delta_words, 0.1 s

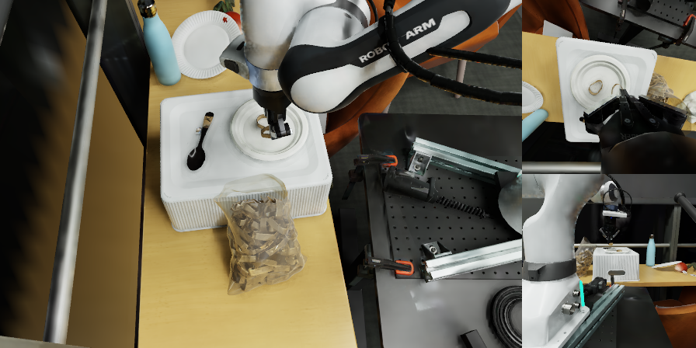R 26 658 430, 5 100 -5, 24 -6 -97, 3. Camera 879, 0 89 46, 100 1 0

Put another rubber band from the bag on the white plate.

R left 4 down 21 away 9 ccw 2 close 3
